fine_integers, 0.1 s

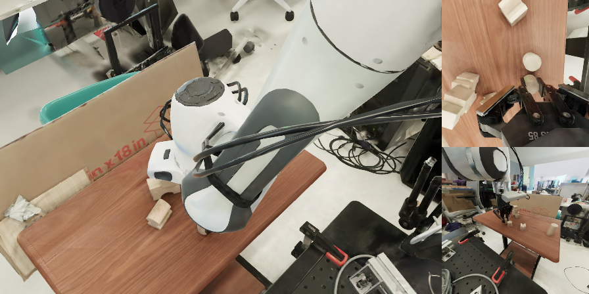R 494 46 27, 0 0 -100, -100 8 0, 28. Camera 161 310 736, 49 -45 -75, -68 -73 0
49420,4565,2655,-21250,23087,5,2842

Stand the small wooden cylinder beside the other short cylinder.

49419,4564,2653,-21249,23087,5,577
